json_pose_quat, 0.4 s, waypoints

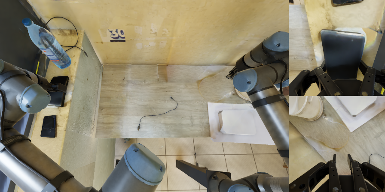R 631 -235 328, 12 -7 -99, -83 54 -14, 31. L 400 678 371, 18 2 -98, -13 99 0, 80. Camera 203 238 991, 34 1 -94, 11 -99 3
{"right": {"position": [0.631, -0.235, 0.328], "rotation": [0.036, -0.476, 0.876, -0.061], "gripper": 0.031}, "left": {"position": [0.400, 0.678, 0.371], "rotation": [0.091, -0.062, 0.994, 0.006], "gripper": 0.080}}

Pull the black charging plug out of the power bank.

{"right": {"position": [0.631, -0.234, 0.328], "gripper": 0.032}, "left": {"position": [0.400, 0.678, 0.372], "rotation": [0.089, -0.063, 0.994, 0.003], "gripper": 0.045}}
